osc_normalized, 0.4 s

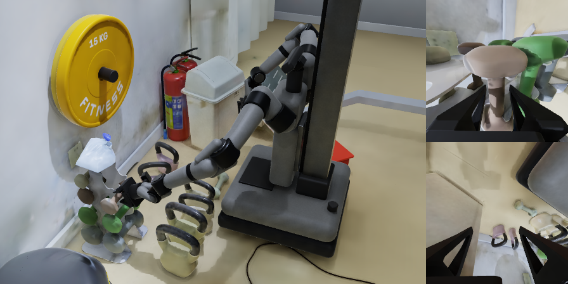R 268 -282 272, 23 13 -96, -49 87 0, 89. L 539 423 261, 85 -4 -53, -53 2 -85, 45. Camera -276 1480 1393, 31 -77 -56, -93 -37 0

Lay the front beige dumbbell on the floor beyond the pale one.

[0.000, 0.000, 0.000, 0.000, 0.000, 0.000, -1.00, 0.018, 0.015, 0.041, 0.001, -0.023, -0.002, 1.00]
